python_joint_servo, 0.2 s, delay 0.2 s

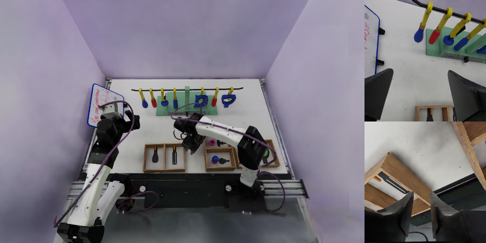R joints 53 104 82 -70 5 91, 176 -27 90, 5 -7 -100, -60 -80 3, 26. L joints -7 38 40 -18 -2 -18, 279 267 254, 96 -8 -26, 0 -96 28, 88. Camera -165 7 950, 52 1 -86, 0 -100 -1
right.servo_j([0.933, 1.819, 1.438, -1.224, 0.082, 1.585])
right.gripper.move(0.026)
left.servo_j([-0.124, 0.668, 0.704, -0.306, -0.040, -0.316])
left.gripper.move(0.088)

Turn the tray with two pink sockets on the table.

right.servo_j([0.784, 1.628, 1.225, -1.202, 0.077, 1.822])
